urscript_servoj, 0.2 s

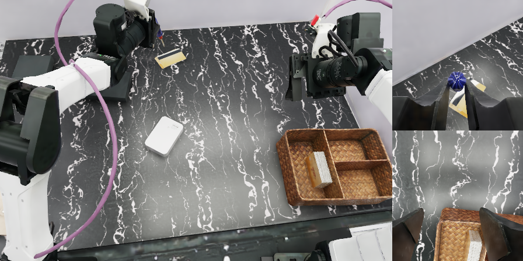R joints 1 92 80 -44 -6 -6, 391 -284 176, 56 10 -82, 17 -99 0, 72. L joints -17 127 93 27 9 2, 614 95 171, 89 -44 -12, -44 -90 0, 19. Camera 3 18 708, 46 -6 -89, -2 -100 6
servoj([0.0257, 1.5988, 1.3946, -0.7673, -0.1019, -0.1133]) # right
rq_move(52) # right
servoj([-0.3040, 2.2189, 1.6206, 0.4784, 0.1605, 0.0435]) # left
rq_move(201) # left

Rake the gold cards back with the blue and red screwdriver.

rq_move(51) # right
servoj([-0.3032, 2.2192, 1.6176, 0.4819, 0.1635, 0.0359]) # left
rq_move(255) # left
